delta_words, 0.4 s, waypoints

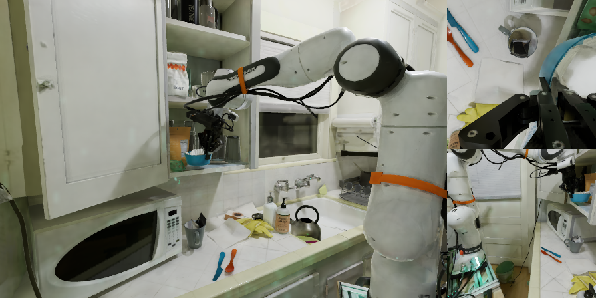R -69 118 889, -23 95 20, -73 -30 62, 8. Camera 541, 0 10 100, 100 0 0

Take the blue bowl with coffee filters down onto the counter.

R right 53 down 11 near 59 ccw 4 close 8
